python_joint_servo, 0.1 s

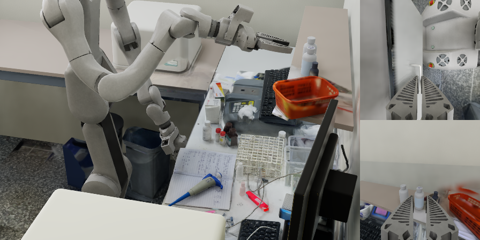R joints -53 -20 -21 -122 59 -61 -41, 478 -40 521, 93 26 -27, 27 -96 0, 40. L joints 81 22 58 -47 32 19 -1, 98 231 -240, 45 0 -89, -89 0 -45, 10. Base. Camera 523 -1713 1256, -20 83 -53, 97 23 0
right.servo_j([-0.931, -0.349, -0.369, -2.129, 1.025, -1.069, -0.719])
right.gripper.move(0.040)
left.servo_j([1.416, 0.378, 1.009, -0.815, 0.550, 0.327, -0.011])
left.gripper.move(0.010)
base.move(0.000, 0.000, 0.000)

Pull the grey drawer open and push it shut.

right.servo_j([-0.885, -0.345, -0.415, -2.035, 0.990, -1.020, -0.674])
left.servo_j([1.416, 0.379, 1.009, -0.833, 0.550, 0.328, -0.011])
left.gripper.move(0.030)
